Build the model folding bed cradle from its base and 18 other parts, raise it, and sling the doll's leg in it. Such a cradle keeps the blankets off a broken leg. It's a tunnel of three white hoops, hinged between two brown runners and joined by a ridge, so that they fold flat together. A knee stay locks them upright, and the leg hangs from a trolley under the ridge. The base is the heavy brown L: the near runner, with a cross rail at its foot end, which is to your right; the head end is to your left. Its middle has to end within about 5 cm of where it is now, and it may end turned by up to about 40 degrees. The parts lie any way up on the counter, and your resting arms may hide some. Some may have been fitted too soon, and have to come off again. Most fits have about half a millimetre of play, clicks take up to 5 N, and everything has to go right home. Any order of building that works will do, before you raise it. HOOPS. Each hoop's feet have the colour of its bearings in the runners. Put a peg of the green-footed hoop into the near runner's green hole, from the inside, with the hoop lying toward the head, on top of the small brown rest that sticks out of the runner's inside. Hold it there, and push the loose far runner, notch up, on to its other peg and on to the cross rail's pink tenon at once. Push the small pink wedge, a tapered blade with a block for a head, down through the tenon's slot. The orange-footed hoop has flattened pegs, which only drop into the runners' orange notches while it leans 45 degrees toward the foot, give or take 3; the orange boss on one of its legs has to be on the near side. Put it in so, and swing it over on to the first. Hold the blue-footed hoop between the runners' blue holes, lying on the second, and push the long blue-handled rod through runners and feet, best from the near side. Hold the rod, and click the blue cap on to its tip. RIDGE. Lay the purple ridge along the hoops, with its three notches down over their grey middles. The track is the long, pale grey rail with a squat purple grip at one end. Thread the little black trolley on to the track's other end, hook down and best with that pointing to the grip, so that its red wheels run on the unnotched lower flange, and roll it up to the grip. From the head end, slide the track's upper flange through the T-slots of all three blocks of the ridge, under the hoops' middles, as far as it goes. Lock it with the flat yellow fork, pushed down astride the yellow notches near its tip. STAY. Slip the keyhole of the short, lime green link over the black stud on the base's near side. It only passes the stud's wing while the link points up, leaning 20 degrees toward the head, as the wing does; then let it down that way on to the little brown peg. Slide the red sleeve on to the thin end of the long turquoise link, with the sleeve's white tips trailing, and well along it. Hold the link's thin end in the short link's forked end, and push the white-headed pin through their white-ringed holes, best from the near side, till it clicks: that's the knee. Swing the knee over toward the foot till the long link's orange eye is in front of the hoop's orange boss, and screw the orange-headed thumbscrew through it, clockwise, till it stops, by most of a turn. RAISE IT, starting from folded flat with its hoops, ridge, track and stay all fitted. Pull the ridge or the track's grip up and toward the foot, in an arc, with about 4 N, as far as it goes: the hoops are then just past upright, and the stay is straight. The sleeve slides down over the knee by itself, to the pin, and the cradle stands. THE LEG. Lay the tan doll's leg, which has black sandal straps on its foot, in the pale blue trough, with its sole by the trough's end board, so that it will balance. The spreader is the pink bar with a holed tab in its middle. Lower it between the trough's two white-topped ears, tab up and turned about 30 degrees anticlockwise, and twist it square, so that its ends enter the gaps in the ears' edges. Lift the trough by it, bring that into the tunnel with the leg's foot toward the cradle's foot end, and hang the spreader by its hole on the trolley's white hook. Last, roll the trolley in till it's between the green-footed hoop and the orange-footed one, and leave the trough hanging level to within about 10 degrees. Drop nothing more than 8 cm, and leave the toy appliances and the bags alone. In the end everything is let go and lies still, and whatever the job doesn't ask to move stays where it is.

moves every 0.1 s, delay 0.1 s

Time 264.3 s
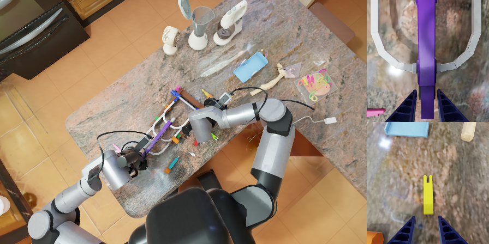C580 R554733318553565555572501431028e574652283 L454727252516597518578498438027e396666199

R505510504e494493502
R504506505
R503506504
R502506503
R503507502
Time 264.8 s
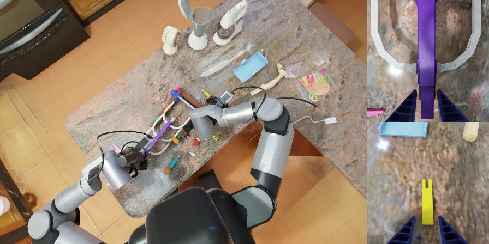C580 R557737320553564555572500430028e573651283 L454727252516597518578498438027e396666199

R503507502e497497501
R503506502e496496501
R501502502
hold
R499501500501500500472
